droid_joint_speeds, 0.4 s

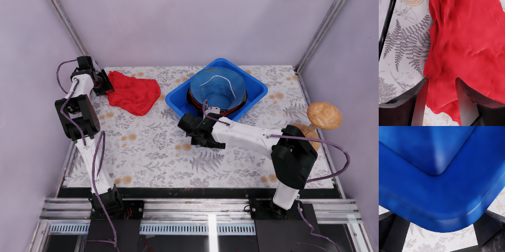R joints 54 105 77 -54 32 60, 256 -58 91, 52 -21 -83, -19 -97 13, 81. L joints 17 141 120 -33 10 -13, 571 446 50, 59 2 -81, 36 -90 24, 40. Camera -123 12 859, 51 2 -86, 0 -100 -2

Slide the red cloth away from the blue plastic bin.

[-0.34, 0.11, 0.13, 0.15, -0.12, -0.36, 0.13, -0.01, -0.18, -0.09, -0.09, 0.00, -0.01, 0.56]
